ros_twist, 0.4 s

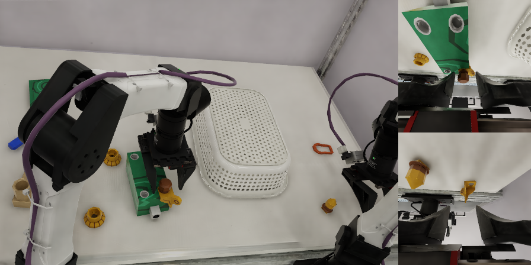R 118 -436 71, -35 -3 -94, 10 -99 0, 69. L 200 68 80, -2 0 -100, 14 -99 0, 56. Camera -249 190 731, 66 -24 -71, -15 -97 19

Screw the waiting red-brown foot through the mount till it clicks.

right_twist: {linear: {x: 0.000, y: 0.000, z: 0.000}, angular: {x: 0.00, y: 0.00, z: 0.00}}
right_gripper: {position: 0.070}
left_twist: {linear: {x: -0.015, y: 0.023, z: 0.001}, angular: {x: 0.01, y: 0.00, z: 1.49}}
left_gripper: {position: 0.056}
